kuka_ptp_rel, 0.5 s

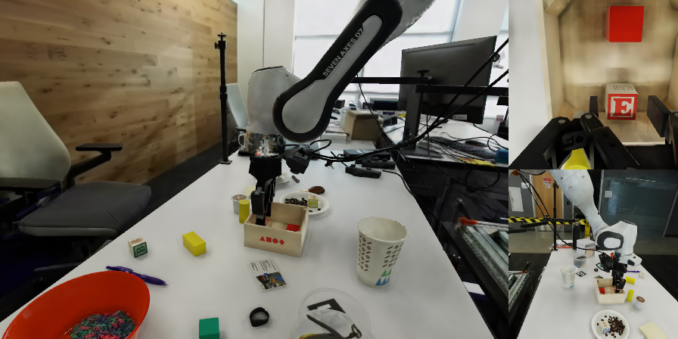R joints 1 26 -1 -118 1 145 1, 591 -1 48, 0 0 -100, 1 100 0, 51. Camera 447 580 384, 27 -90 -33, -96 -28 1

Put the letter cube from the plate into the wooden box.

PTP_REL {A1 -3.51, A2 -6.91, A3 -0.79, A4 -4.99, A5 0.16, A6 -1.91, A7 -7.21}
GRIP(51.6)
